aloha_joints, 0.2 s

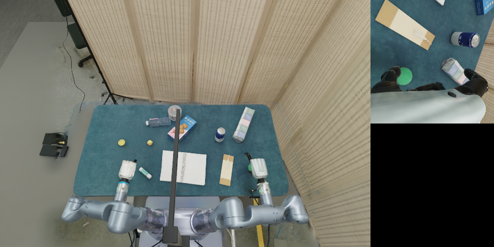R joints 3 -64 1 -93 -94 94 -4, 313 -381 231, 49 28 -83, 78 28 56, 99, tips -10 76 131, -23 163 128, -26 79 87, -42 74 79, -59 69 77. L joints -10 -83 4 -108 80 88 60, 313 301 137, 41 6 -91, 84 -40 36, 49, tips 4 85 125, 21 128 146, 30 69 105, 44 68 91, 58 62 77. Camera -109 -31 1384, 51 1 -86, 1 -100 0
[-0.176, -1.443, 0.069, -1.879, 1.390, 1.538, 1.045, 0.47, 0.004, 0.085, 0.125, 0.021, 0.128, 0.146, 0.030, 0.069, 0.105, 0.044, 0.068, 0.091, 0.058, 0.062, 0.077, 0.044, -1.115, 0.014, -1.631, -1.634, 1.640, -0.068, 1.00, -0.010, 0.076, 0.131, -0.023, 0.163, 0.128, -0.026, 0.079, 0.087, -0.042, 0.074, 0.079, -0.059, 0.069, 0.077]

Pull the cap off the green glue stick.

[-0.194, -1.548, 0.076, -1.855, 1.356, 1.529, 1.234, 0.45, 0.004, 0.085, 0.125, 0.021, 0.128, 0.146, 0.030, 0.069, 0.105, 0.044, 0.068, 0.091, 0.058, 0.062, 0.077, 0.044, -1.115, 0.014, -1.631, -1.634, 1.640, -0.068, 1.00, -0.010, 0.076, 0.131, -0.023, 0.163, 0.128, -0.026, 0.079, 0.087, -0.042, 0.074, 0.079, -0.059, 0.069, 0.077]
